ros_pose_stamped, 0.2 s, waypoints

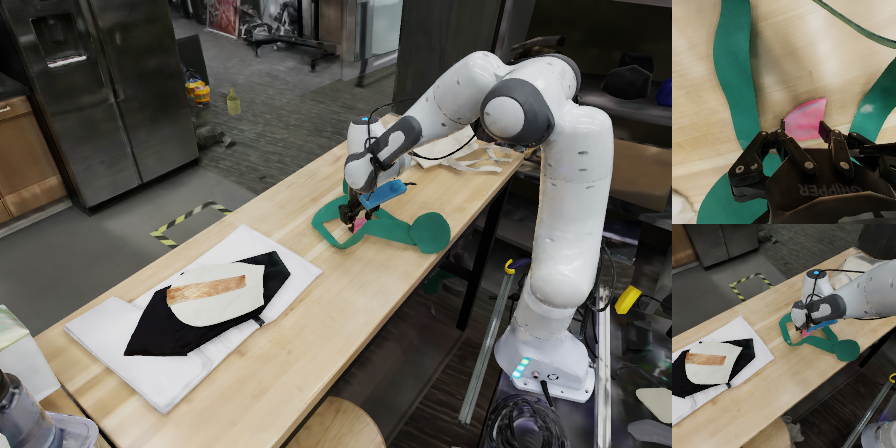R 512 -168 11, 0 0 -100, 47 88 0, 59. Camera 132 776 838, 34 -70 -63, -90 -44 1
pose: {position: {x: 0.5124, y: -0.1682, z: 0.0108}, orientation: {x: -0.245, y: -0.970, z: 0.002, w: 0.001}}
gripper: {position: 0.0591}

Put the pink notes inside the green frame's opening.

pose: {position: {x: 0.5158, y: -0.1685, z: 0.0128}, orientation: {x: -0.245, y: -0.969, z: 0.002, w: 0.001}}
gripper: {position: 0.0187}
